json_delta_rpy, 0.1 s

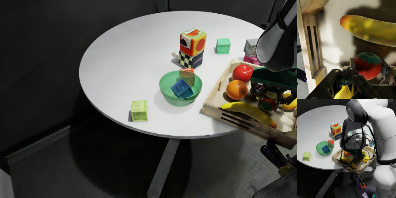R 393 -3 29, -10 -1 -99, 89 45 -9, 46. Camera 137 531 561, 65 -26 -71, -44 -90 -8

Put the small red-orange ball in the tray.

{"arm": {"rotation": {"roll": -0.1, "pitch": 0.0, "yaw": 0.0}, "grip": 0.67}}
